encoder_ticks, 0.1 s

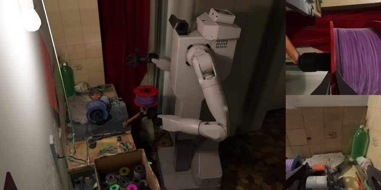R joints 26 -7 -14 142 -14 -31 6, 451 -288 421, 100 5 -5, 5 -100 -1, 89. L joints -18 34 -33 -109 94 28 16, 320 -23 148, 36 -93 -6, -4 -8 100, 6. Camera 495 1589 1370, -7 -82 -56, -100 9 0
2340,1969,1888,3662,1888,1699,2111,89,1849,2440,1670,804,3116,2371,2230,6

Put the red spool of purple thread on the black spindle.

2340,1969,1888,3662,1888,1699,2111,89,1851,2438,1668,818,3112,2370,2243,0
